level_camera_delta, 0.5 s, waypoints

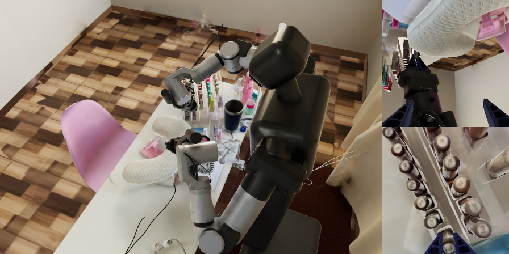R -17 1126 1055, 16 87 46, 95 0 -32, 13. L -42 945 733, -19 71 68, -96 0 -27, 69. Camera 1217, 0 76 64, 100 0 0

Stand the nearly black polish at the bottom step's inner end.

R500525500500500500493 L500500500500500500501
